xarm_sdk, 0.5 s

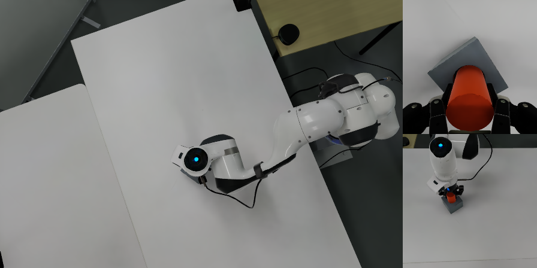R 677 -9 106, 1 0 -100, 2 -100 1, 46. Camera 687 84 1504, -5 -15 -99, -94 33 0
arm.set_servo_cartesian([676.8, -8.8, 106.3, 179.7, -0.4, 0.9])
arm.set_gripper_position(456)

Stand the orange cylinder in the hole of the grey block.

arm.set_servo_cartesian([673.5, -7.7, 103.4, 180.2, 0.2, 1.0])
arm.set_gripper_position(132)
